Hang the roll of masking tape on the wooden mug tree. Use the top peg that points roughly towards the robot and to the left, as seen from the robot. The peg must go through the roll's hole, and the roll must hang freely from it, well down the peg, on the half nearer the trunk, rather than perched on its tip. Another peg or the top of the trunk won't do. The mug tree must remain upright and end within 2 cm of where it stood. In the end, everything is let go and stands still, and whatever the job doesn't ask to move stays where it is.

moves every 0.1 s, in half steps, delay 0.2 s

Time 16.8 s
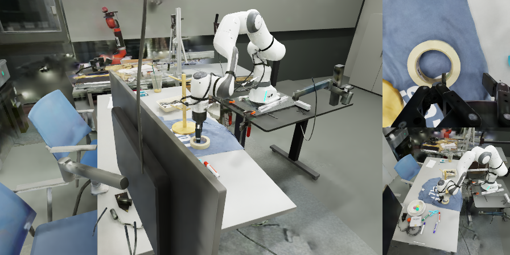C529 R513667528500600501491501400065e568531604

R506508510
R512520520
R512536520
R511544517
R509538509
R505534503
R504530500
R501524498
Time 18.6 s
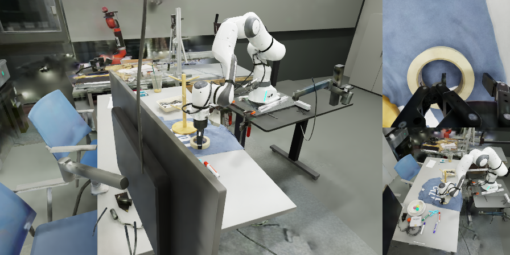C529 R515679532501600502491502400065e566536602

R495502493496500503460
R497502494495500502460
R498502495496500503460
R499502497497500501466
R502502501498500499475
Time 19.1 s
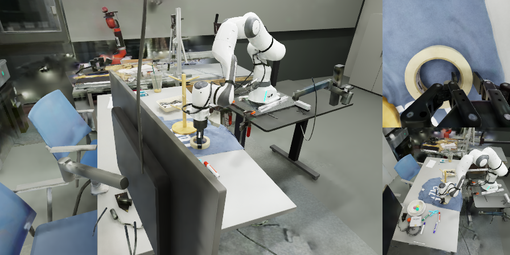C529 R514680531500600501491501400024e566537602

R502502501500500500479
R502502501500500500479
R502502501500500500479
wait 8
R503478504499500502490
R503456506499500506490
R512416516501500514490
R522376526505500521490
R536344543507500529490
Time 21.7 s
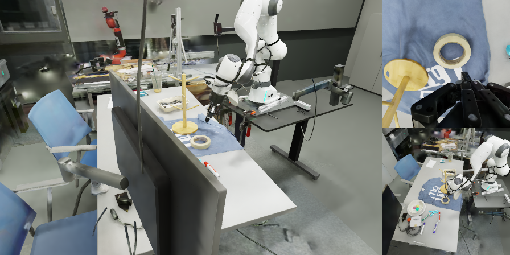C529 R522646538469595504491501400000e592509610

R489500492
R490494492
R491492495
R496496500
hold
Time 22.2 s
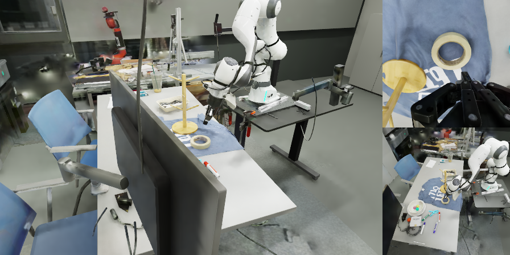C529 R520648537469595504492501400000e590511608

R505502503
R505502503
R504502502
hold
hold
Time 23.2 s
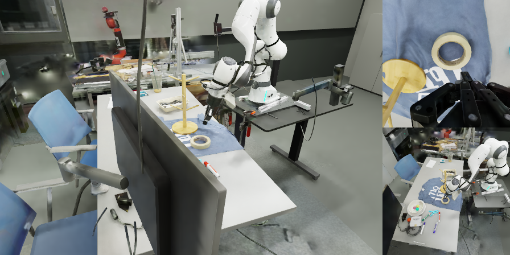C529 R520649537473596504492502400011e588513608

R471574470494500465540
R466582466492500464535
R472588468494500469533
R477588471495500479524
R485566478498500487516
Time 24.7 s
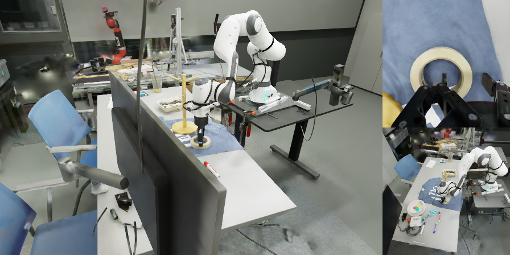C529 R516676532502600501491501400063e568533602

R491520495
R491518495
R491514495
R489510494
R489506494499498506460
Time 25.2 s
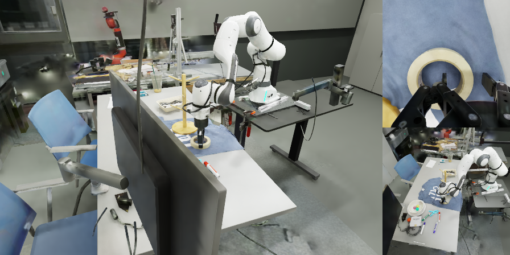C529 R516679532502600501491501400063e568535602

R489504496499498506460
R490502497499498506460
R490502497499500506460
R492504498500500504460
R496504500500500504468
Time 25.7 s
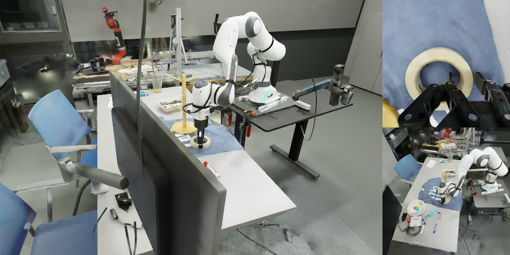C529 R516679531502600500491500400032e568536601

R497502501501500503477
R497502501501500503479
R497502501499500502479
R497502501500500500479
hold
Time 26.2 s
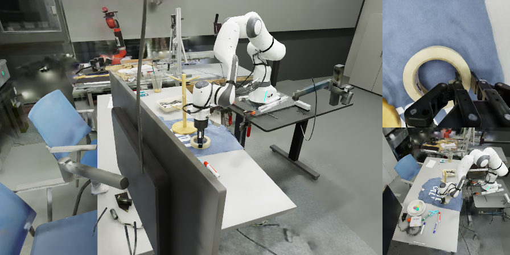C529 R515680531500600500492500400021e568535601

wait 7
R500480504500502504490
R501456507501502507490
R509416516501500514490
R523378529504502523490
R544346545507502529490
R549368543508504523490
R561362554507504524490
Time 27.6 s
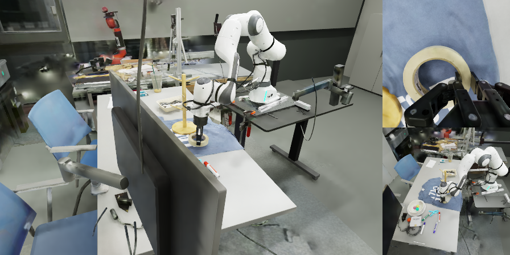C529 R513671531491600500493499400021e573529602

R565362568506506531490
R568352580507506538490
R563384569505506528490
R570380572504506530490
R569374579504506534490
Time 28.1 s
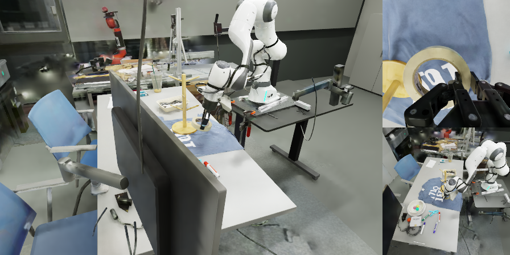C529 R519649537471596504493502400021e589513608

R565366590505506541490
R558392577504506530490
R559388580502506533490
R550390584502506538490
R546382591505506546490
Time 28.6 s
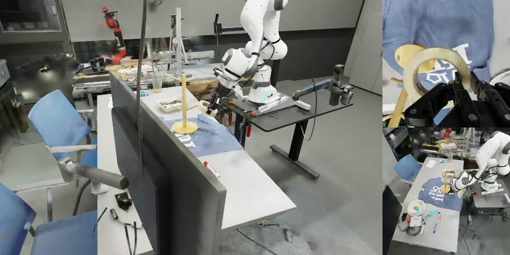C529 R526629546449586507493503400021e603500622

R540382593503506549490
R536382593502504551490
R526390590499502552490
R515398588498502554490
R501408585498500554490
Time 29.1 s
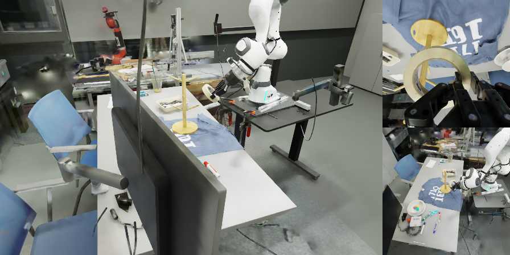C529 R529614557428568510491505401021e610495635

R491418582498500554490
R485434569497500546490
R485448556497500539490
R485460544495500529490
R487466536495500525490
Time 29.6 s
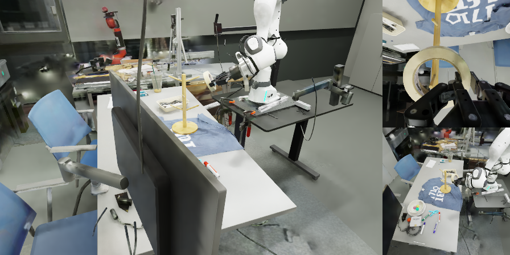C529 R526603568411544510491503400021e614493644

R489468533496500520490
R491470529497500519490
R490472526498500517490
R488474526498500517490
R492478523497500514490
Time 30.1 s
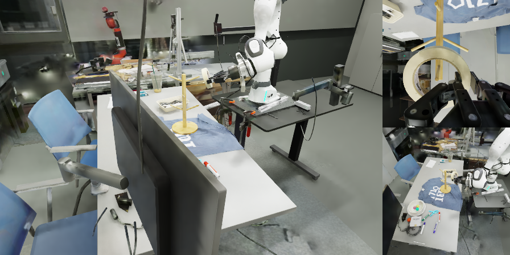C529 R523600571407535509491501400021e614493645

R496482520498500512490
R502484517497500510490
R503484515498500508490
R504484514498500508490
R504484514498500508490
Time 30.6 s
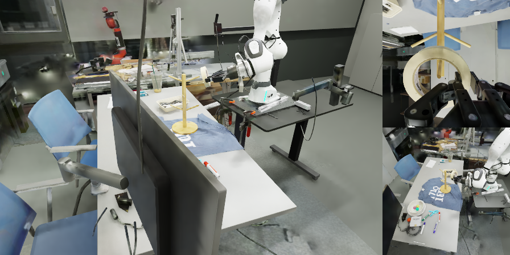C529 R522599572406532509491501400021e614493645

R504486514497500505490
R503488511
R502490508
R502490505
R502494501
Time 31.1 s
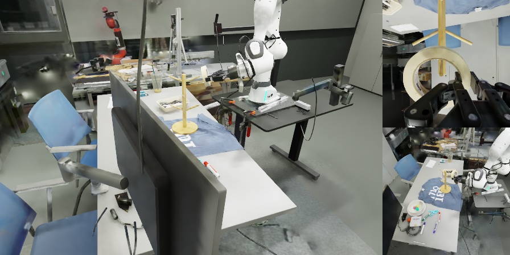C529 R522598573405529509491500400021e615493646

hold
hold
hold
hold
hold
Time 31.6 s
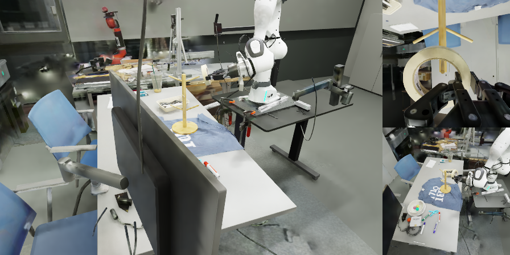C529 R522597574405529508491499400021e615493647

hold
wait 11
R480512496
R460526494
R438540496
R424552497
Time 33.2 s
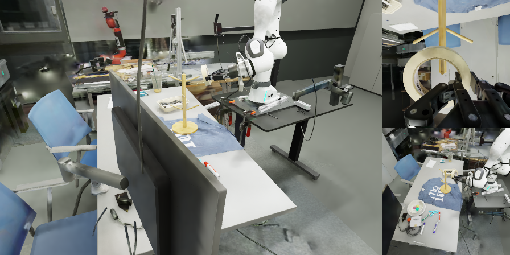C529 R521598573405529508491500400021e614493645

R439546499
R444544499
R452540496494502499490
R455536498494502499490
R469526499493502501490
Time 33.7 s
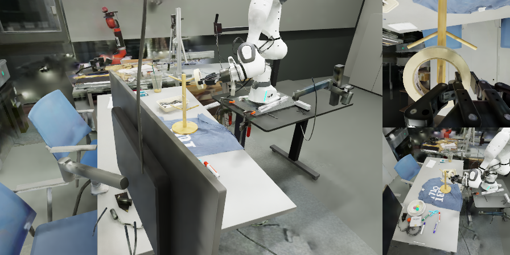C529 R510605574405529509491503400021e609495636

R470524500493500501490
R476522498491500500490
R477522501492500498490
R476520503492500498490
R478518502492500498490
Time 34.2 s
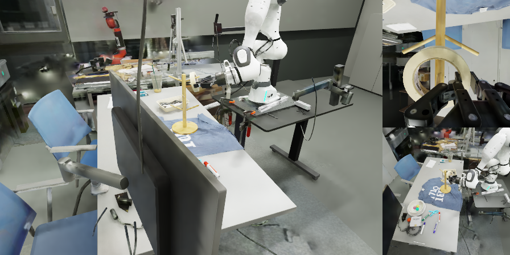C529 R505608574405529510491503400021e607496632

R481518501493500501490
R481518501493500501490
R484518500491500500490
R487514502492502498490
R490512501492502498490
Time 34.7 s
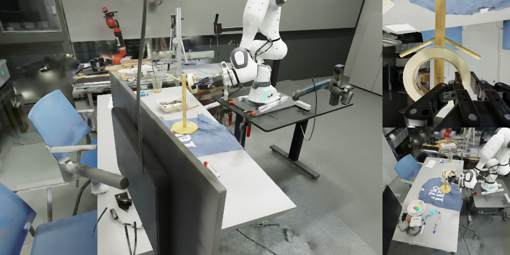C529 R503610574405528509491503400021e605497629

R495508502492500498490
R496506503492500498490
R496506503494500499490
R496506503493500501490
R496504503493500501490
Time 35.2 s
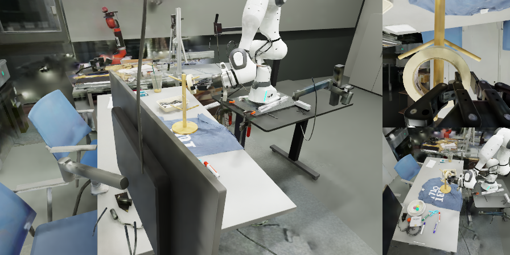C529 R502611574405529509491502400021e604498628

R499504502
hold
hold
R504500500500500500527
R506500501500500500527
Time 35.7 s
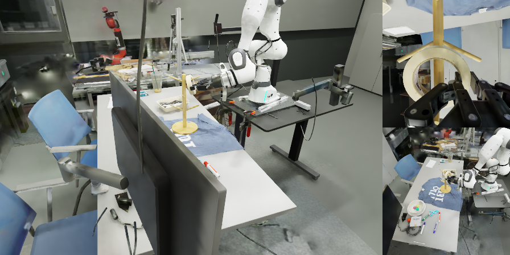C529 R501611574405529508491499400021e604498628

R509498500500500500526
R513496501500500500518
R526492498500500500510
R538488498
R561482497
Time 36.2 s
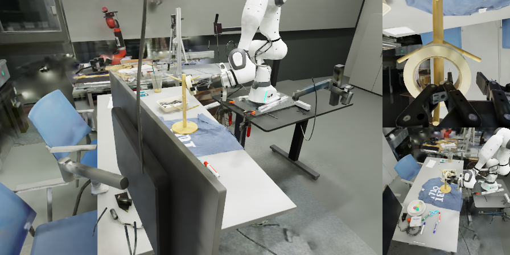C529 R501611574405529508491499400047e605497628

R582474500
R593466505
R591464509
R578464516504506500500
R565468519506506501500
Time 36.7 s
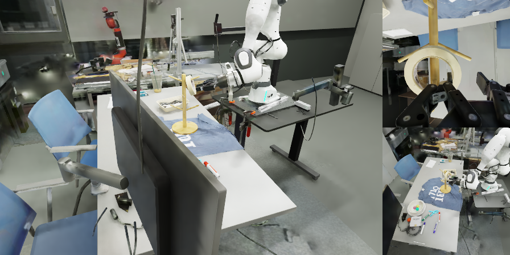C529 R512610570405530506493497400047e607496631

R548474522507506499500
R540476522509504500500
R537478520509504500500
R537480520509504500500
R538480518507506499500
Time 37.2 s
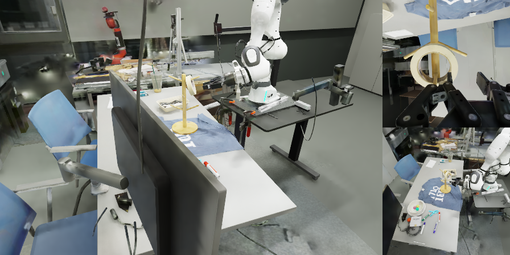C529 R519607570405530506493496400047e611495635

R536480517506506501500
R536480517508506502500
R533480518509504500500
R528484520509504500500
R522484521509504500500
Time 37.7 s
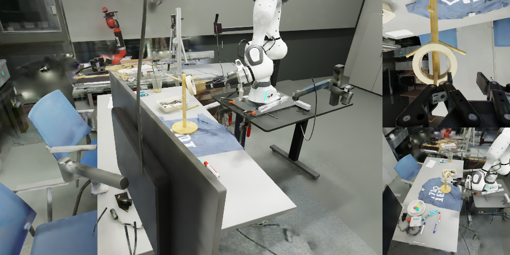C529 R522606569405530506493496400047e612494637

R517486523507506499500
R518486521507506499500
R516488520507506499500
R516488520509504500500
R515488515506504501500
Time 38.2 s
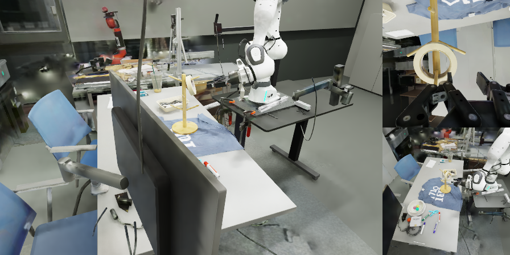C529 R523605570405530507492497400047e613494638

R510492510
R505494507
hold
hold
hold
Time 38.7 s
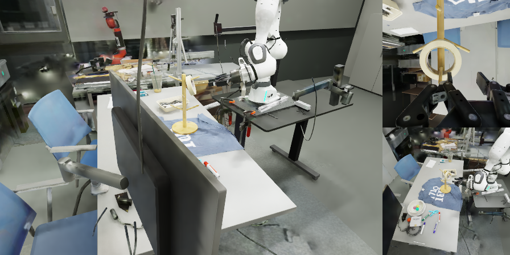C529 R525604572405529509490499400047e614494640

R496502498
R496502498
R496502498
R496502498
R496502498
R496502498
R496502498
R496502498
R496502498
R496502498
R496502498
R496502498
R497502496
R499502497
R499504497
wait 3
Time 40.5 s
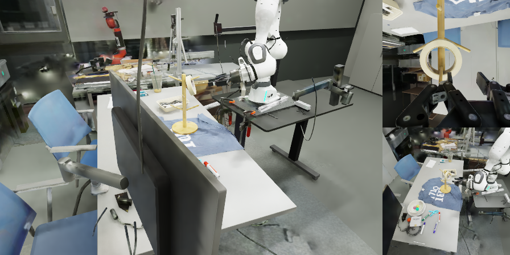C529 R525604572405529509490500400047e614494640

hold
hold
hold
hold
hold
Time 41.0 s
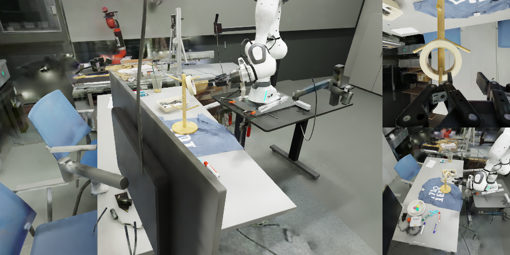C529 R525604572405529509490500400047e614494639

done
